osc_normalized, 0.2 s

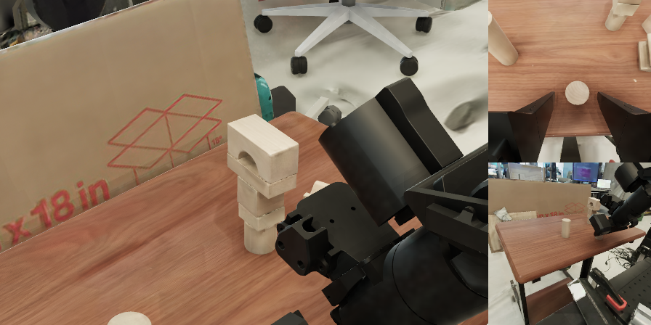R 387 2 29, 57 1 -82, 1 -100 0, 54. Camera 112 319 457, 63 -56 -54, -66 -75 0

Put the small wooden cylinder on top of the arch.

[0.022, -0.003, -0.026, -0.003, -0.003, -0.017, 0.05]
